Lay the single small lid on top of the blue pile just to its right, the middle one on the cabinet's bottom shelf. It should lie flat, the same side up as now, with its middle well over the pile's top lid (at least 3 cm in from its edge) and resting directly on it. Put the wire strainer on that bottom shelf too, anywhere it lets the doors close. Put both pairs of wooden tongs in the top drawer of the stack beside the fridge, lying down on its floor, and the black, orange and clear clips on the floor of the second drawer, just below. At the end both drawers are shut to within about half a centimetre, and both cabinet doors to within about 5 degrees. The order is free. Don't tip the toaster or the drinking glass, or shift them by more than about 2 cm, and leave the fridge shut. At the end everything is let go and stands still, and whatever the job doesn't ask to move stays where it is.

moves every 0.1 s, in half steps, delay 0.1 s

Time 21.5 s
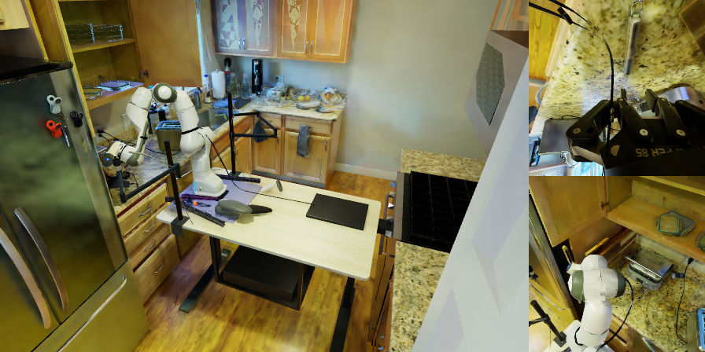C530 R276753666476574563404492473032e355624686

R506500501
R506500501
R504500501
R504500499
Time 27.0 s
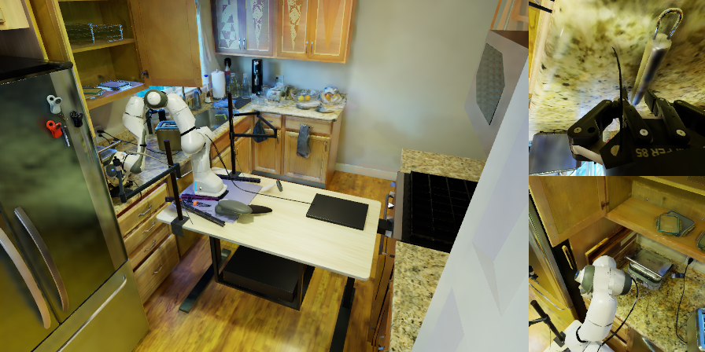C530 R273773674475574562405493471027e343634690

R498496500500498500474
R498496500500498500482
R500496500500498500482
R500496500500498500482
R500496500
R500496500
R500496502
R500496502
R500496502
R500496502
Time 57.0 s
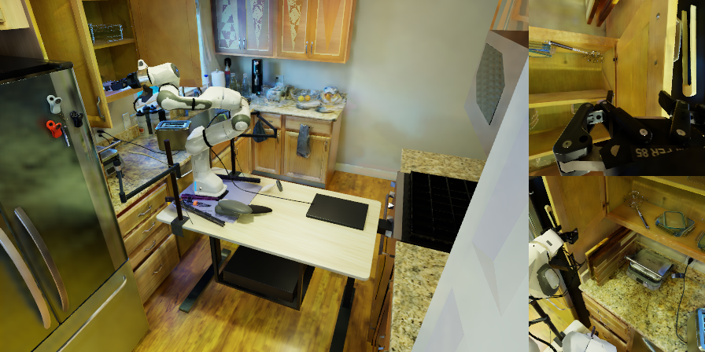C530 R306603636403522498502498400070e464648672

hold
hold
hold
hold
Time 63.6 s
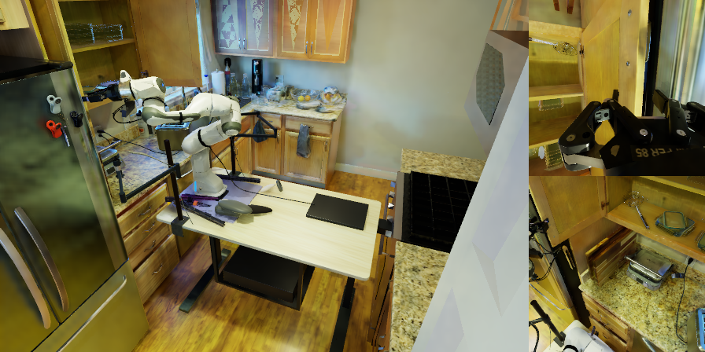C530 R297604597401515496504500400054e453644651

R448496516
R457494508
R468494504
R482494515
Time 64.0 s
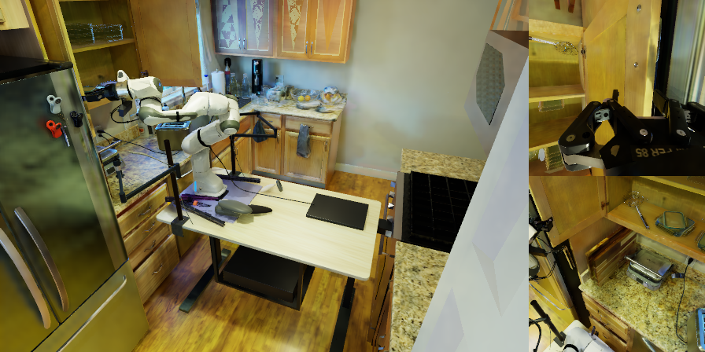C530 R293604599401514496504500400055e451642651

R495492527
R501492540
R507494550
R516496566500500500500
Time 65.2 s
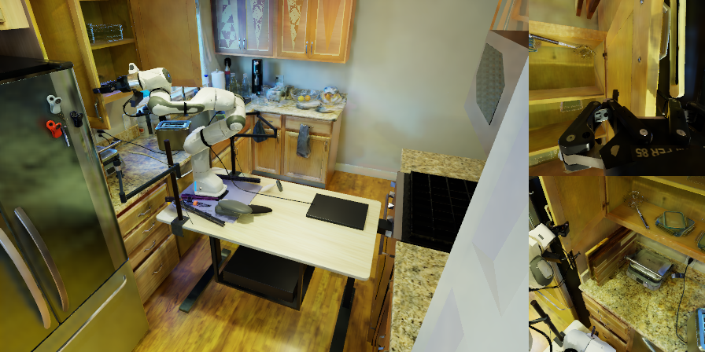C530 R299603625402519498502498400055e459644664

R515508593504506491515
R512508591504506491513
R509508594504506491500
R507508596504506491500
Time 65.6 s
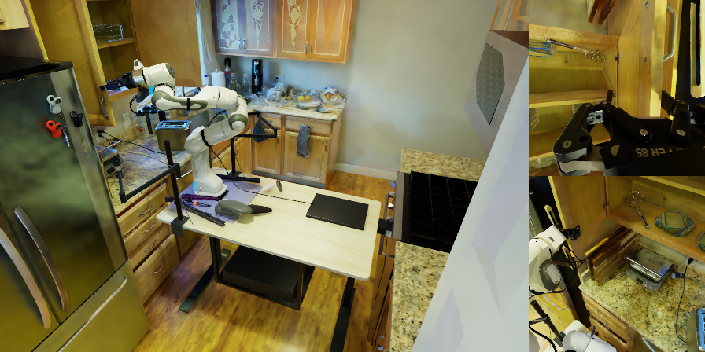C530 R301603638403522500499498400070e461645668

R503508595505506493500
R499508598504506491500
R495508598504506491500
R493508595504506491500
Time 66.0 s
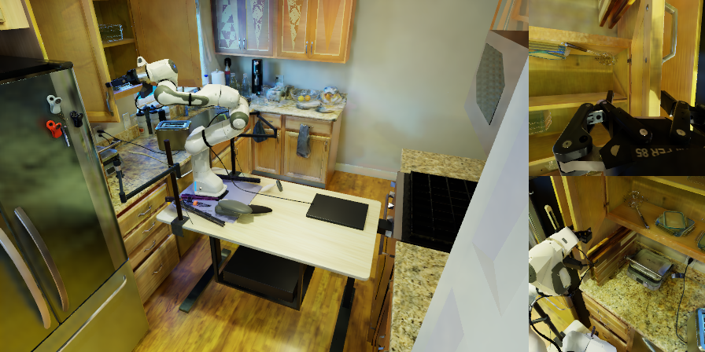C530 R302603652403525503497498400070e463646672

R486506594504506491500
R481508595504506489500
R478506589504506489500
R468506591504506489500
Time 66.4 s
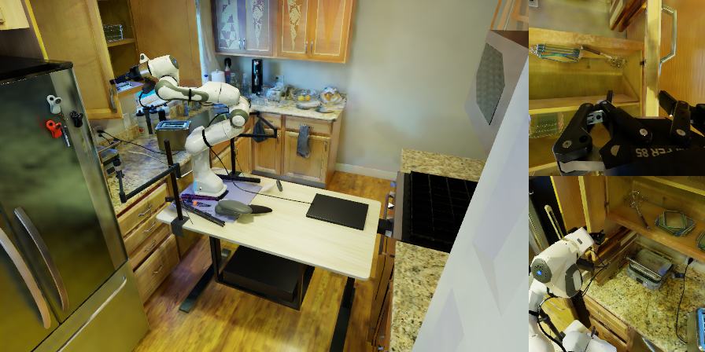C530 R301603667404529505494498400070e463645675

R459506591504504489500
R455504587504504489500
R449502588504506487500
R443498588504506487500
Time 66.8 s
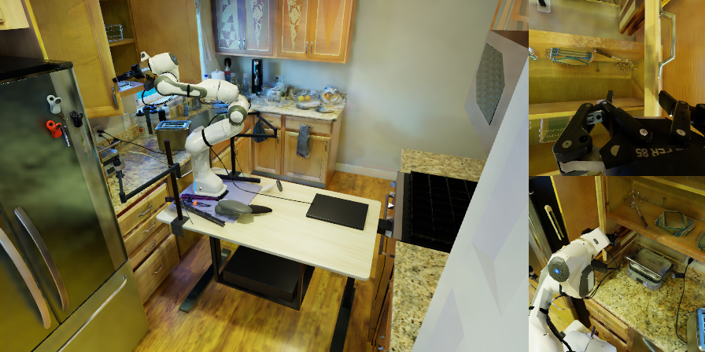C530 R298604680405532507491497400070e461643677

R440494584504506487500
R434494585506506487500
R430494586506506487500
R428494584506508487500
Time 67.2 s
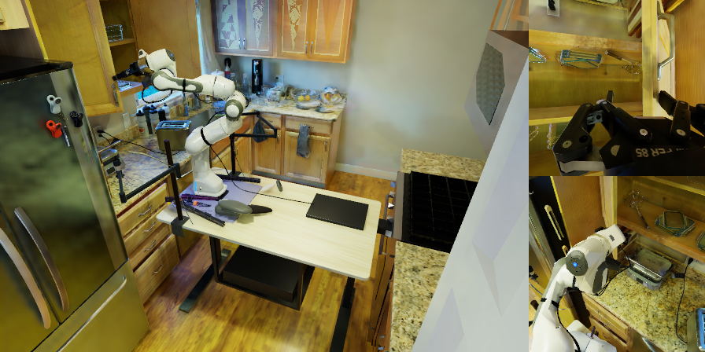C530 R293604692407536509489497401070e456637679

R424494585504508487500
R420494586504508487500
R422494583504508487500
R415494582506508487500
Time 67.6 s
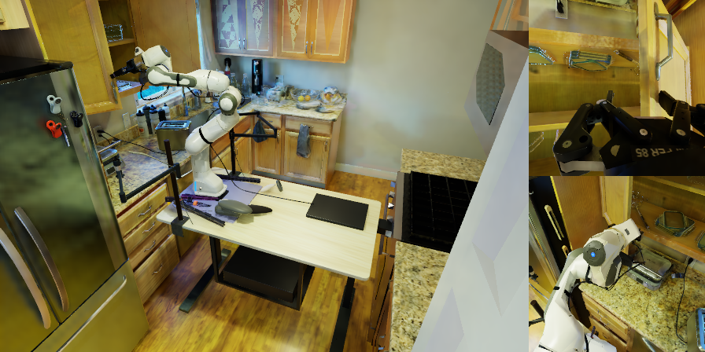C530 R285605704409539511487497401070e449631682

R411494581506508487500
R412494577506508487500
R412494573504508487500
R416496566504506487500
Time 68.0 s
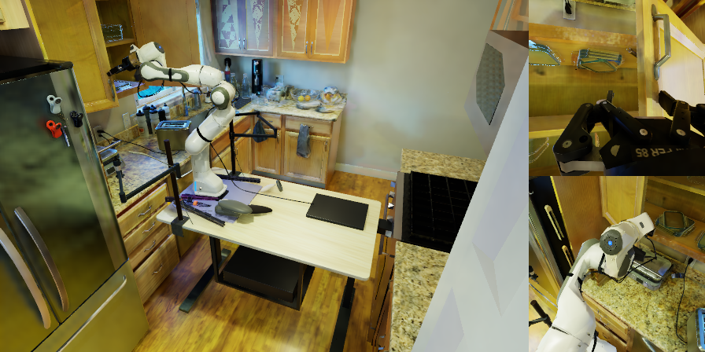C530 R276604715411543514483497401070e440624684

R423496557504506487500
R438496540504504489500
R445496530504502491500
R450496525505502493500
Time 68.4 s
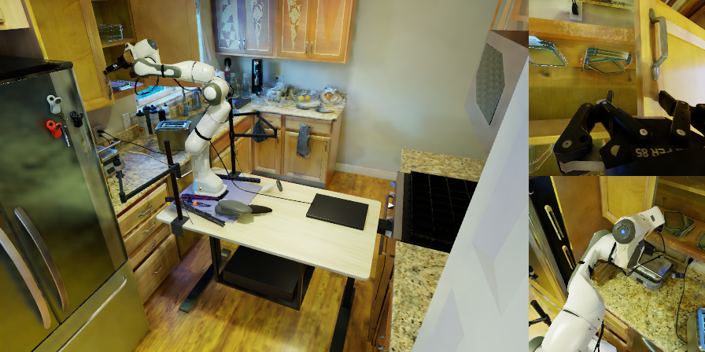C530 R269604722413546516481497402070e431620685

R455496522503500493500
R459498520503500493500
R460500517503500493500
R462500515503500493500
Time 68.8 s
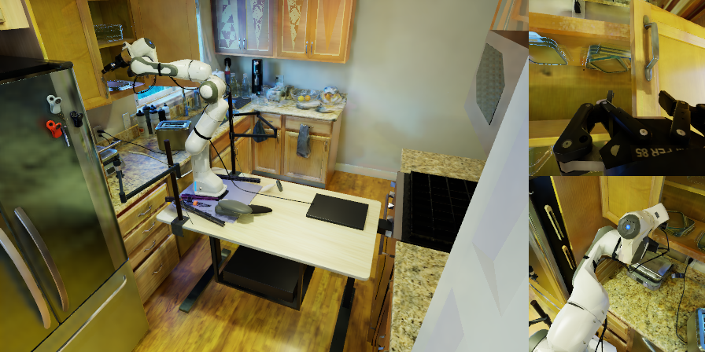C530 R265604726413547517480498402070e427618686

R462500513503500493500
R464500513503500493500
R467502508503500493500
R470502505501500494500
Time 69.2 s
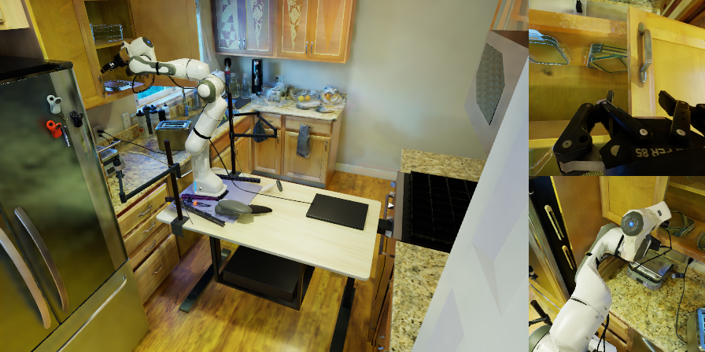C530 R263604728414548518479498402070e424617687

R474502503
R478502500
R480502500
R480502500
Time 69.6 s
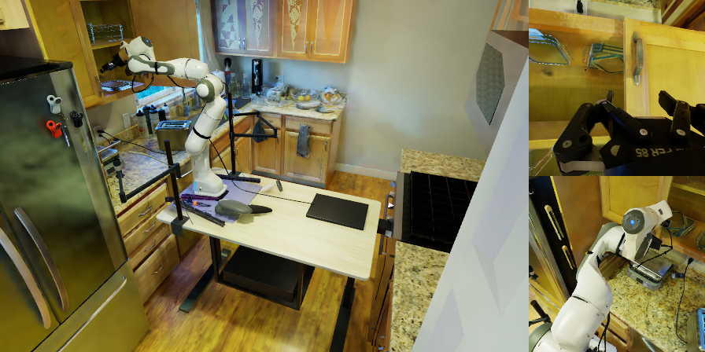C530 R262604729415549518479499402070e422616687

R482502499
R486500502
R492500503
hold
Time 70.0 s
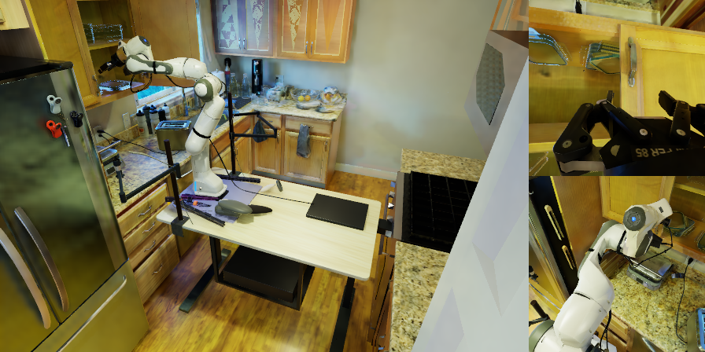C530 R259604728415550517479499402070e420616688

hold
R506500501
R506500499
R506502499
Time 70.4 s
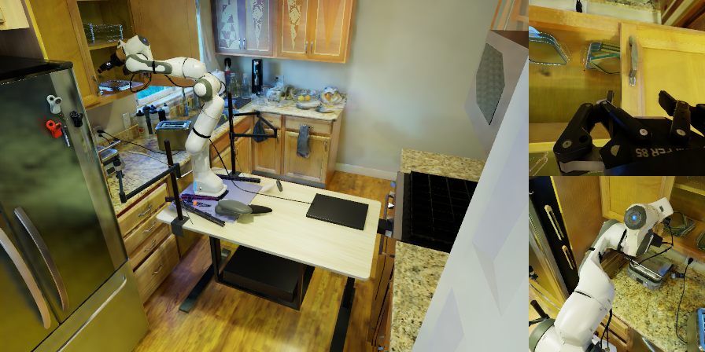C530 R259604729415550518479499402070e419615688

R504502499
R504502497
R504502497
R504502497
R504502497
R504502497
R504504497
R502504498
R502504498
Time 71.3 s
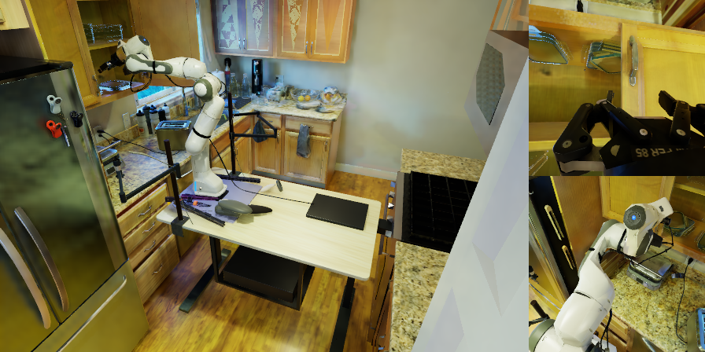C530 R259604729415550518479500402070e420615688

hold
hold
hold
hold
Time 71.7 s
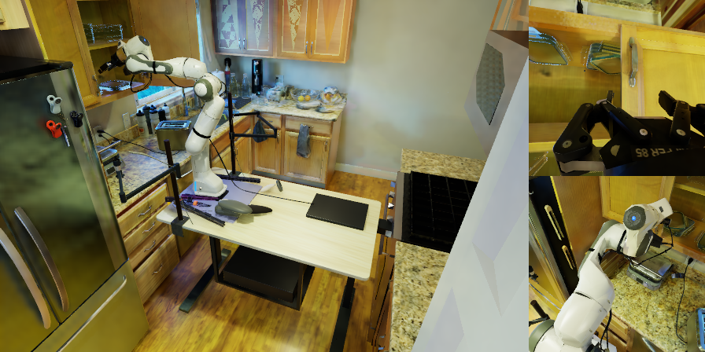C530 R259604728415550518479500402070e420616688

hold
R524498518500502502460
R547498536502506502460
R557496545502506502460
R573498554503508504460
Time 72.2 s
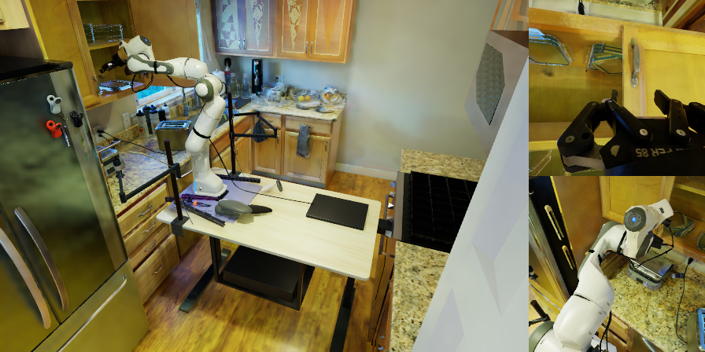C530 R262604730415550519478499402054e422616688

R579500557502508502460
R586502562502508502460
R570504548502506502468
R572504548504506501477
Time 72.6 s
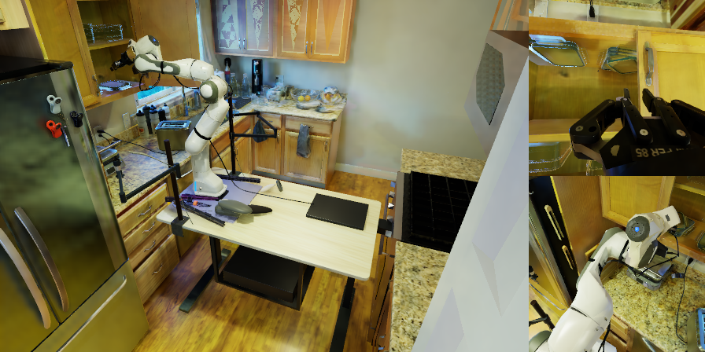C530 R272603738415548523473498404018e429619687

R574506550506506501486
R581506556506506499495
R568504549506504499500
R570502548506504499500
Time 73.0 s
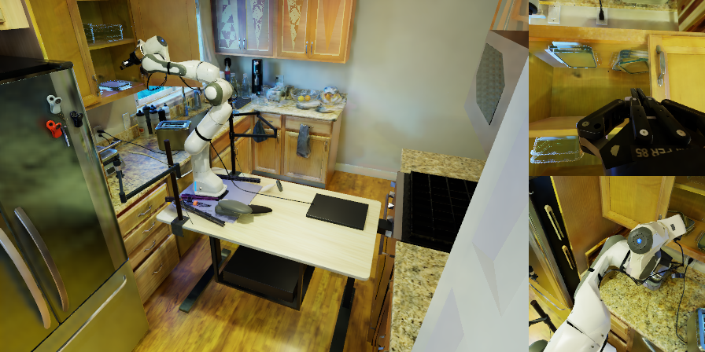C530 R282603745416547526469498405000e436622685

R572502550506504501500
R579504557506506501500
R567504547506504499500
R572504548506504499500
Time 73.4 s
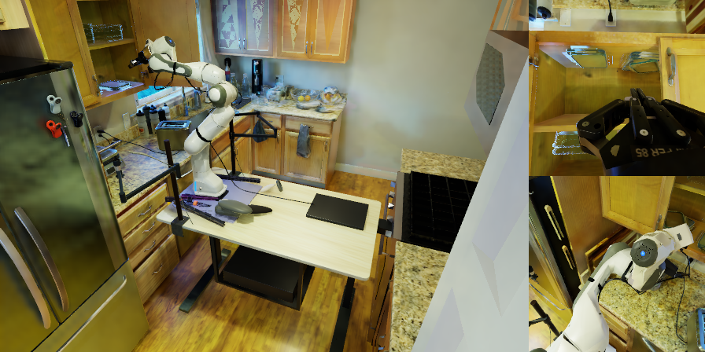C530 R292602752416545529466498406000e441625684

R574502548506504501500
R581502556506506501500
R567502547506504501500
R571502546506504501500
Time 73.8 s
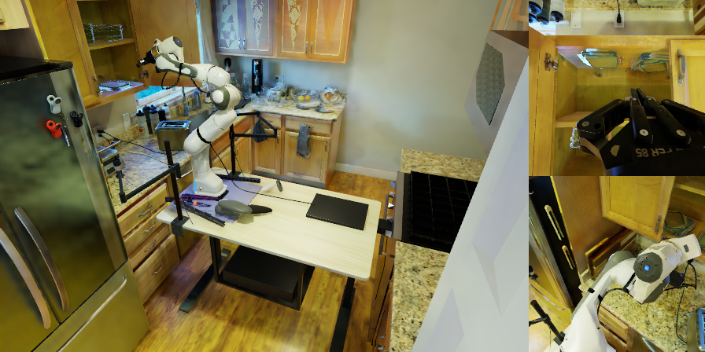C530 R303602759416544533463498407000e447629683

R574502548506504501500
R581502554506504499500
R567502545506504499500
R571502546506504499500
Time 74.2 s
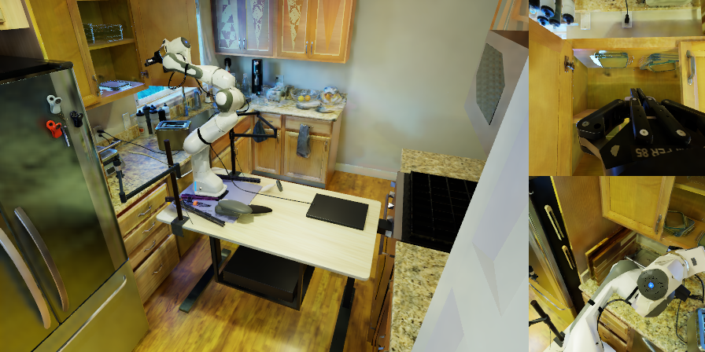C530 R311602765416542535460498408000e451632682

R574502548506504501500
R581502554506506501500
R567502545506504501500
R571500544506504501500
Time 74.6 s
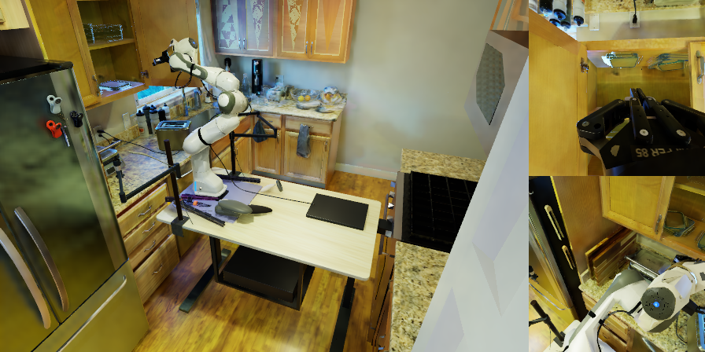C530 R323602772417540538457497410000e455636681

R573500546506504499500
R583500552506504499500
R569500544506504499500
R572496548506504501500
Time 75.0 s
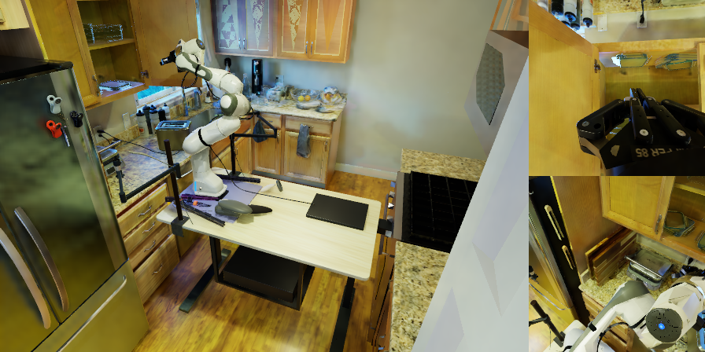C530 R332603778417539540455497411000e458639680

R574494550506504501500
R583494556506506501500
R570492548506504499500
R574490548506504499500
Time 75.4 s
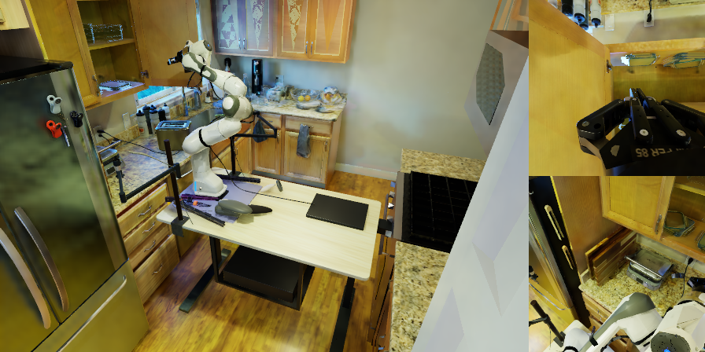C530 R343603785418537543452496412000e461642679

R576490551506504499500
R584490558508506499500
R572490550508504499500
R574490550506504499500
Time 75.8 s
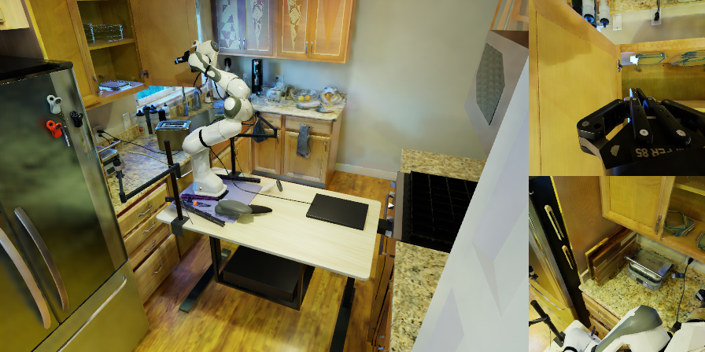C530 R353603792418535546450496414000e463645679

R576490551506504499500
R586490558506504499500
R572490548506502499500
R574490550508502499500
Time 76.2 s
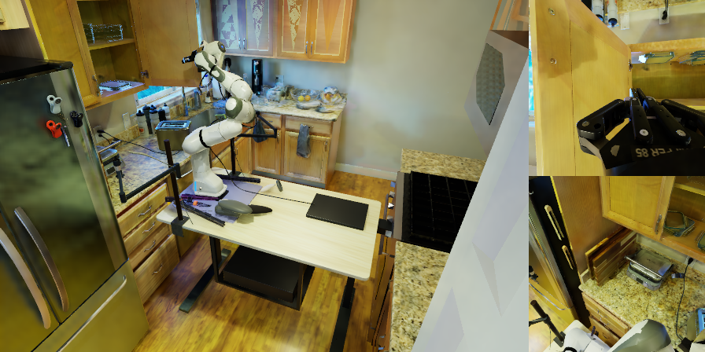C530 R363603798419534548447496415000e464647680

R574490552508502499500
R581490556508502499500
R565488547506500499500
R564488551508500501500
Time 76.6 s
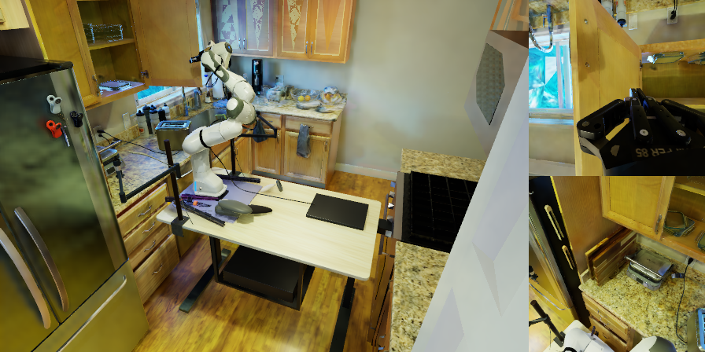C530 R374604805420533551445496417000e466649681

R565486557508500501500
R571488568508502501500e500498533
R559488556508500501500
R556488563508500501500
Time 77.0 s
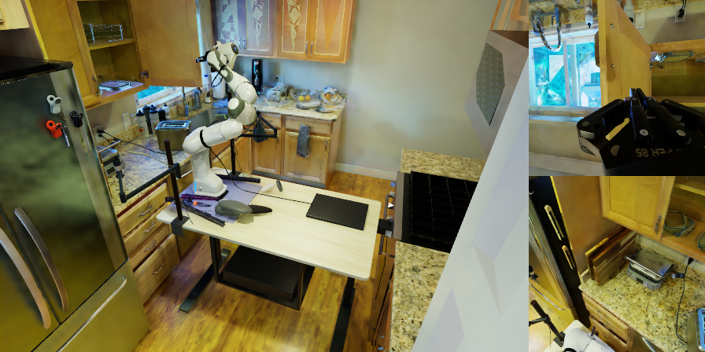C530 R383605813421531553443496418000e467650683

R553486568508502501500
R552486574508502501500
R547486571508502499500
R540486566510502498500
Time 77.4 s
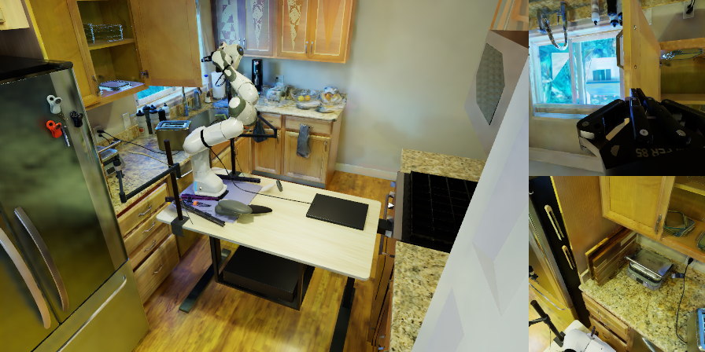C530 R391605821421528554442495418000e467651687

R531484557509504496500
R525484550508504497500
R522482545507504495500
R522482543507504495500
